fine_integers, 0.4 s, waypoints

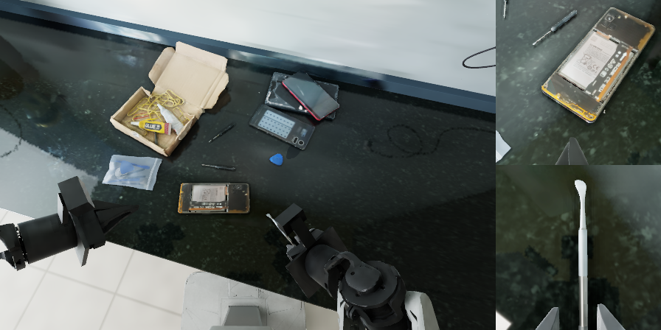R 266 -110 34, 33 27 -90, 63 -77 0, 21. L 318 194 109, 45 -65 -61, -81 -58 1, 0. Camera 240 -15 524, 38 0 -93, 2 -100 0
26572,-11021,3442,-27578,-9830,-6205,2077,31821,19431,10856,22293,-11348,10840,0

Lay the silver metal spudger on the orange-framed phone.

26858,-10928,1165,-27612,-9996,-6052,2222,31828,19419,10862,22290,-11349,10846,0
